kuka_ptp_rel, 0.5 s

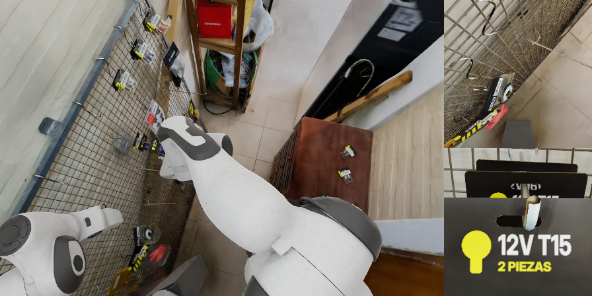R joints -12 -2 31 -142 110 152 -87, 495 -37 442, 51 63 -59, 78 -62 1, 40. L joints 1 -39 -1 -159 0 119 45, 321 233 501, -2 0 -100, 1 -100 0, 78. Camera 169 -118 1219, 29 -13 -95, -44 -90 -2

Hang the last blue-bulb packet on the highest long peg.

R: PTP_REL {A1 -0.15, A2 0.10, A3 0.13, A4 0.06, A5 0.05, A6 0.00, A7 -0.08}
R: GRIP(37.2)
